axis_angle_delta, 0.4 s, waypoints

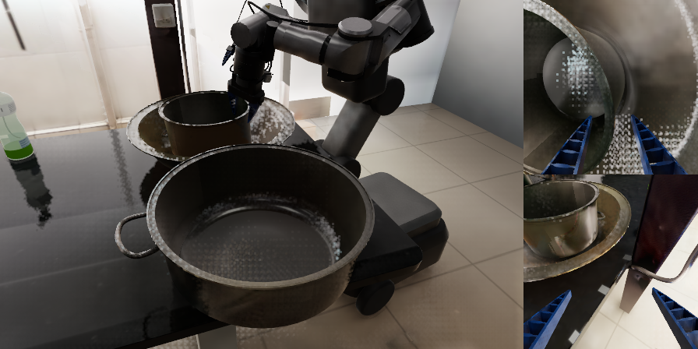R 244 -415 196, 75 31 -59, 39 -92 2, 101. L 417 22 172, 1 -28 -96, -48 84 -25, 49. Camera 857 947 613, -41 -73 -54, -88 48 1

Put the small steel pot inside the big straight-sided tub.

left position: -0.3 -1.6 -5.7; rotation: -0.18 0.98 -0.03 1.0; gripper: 3.9
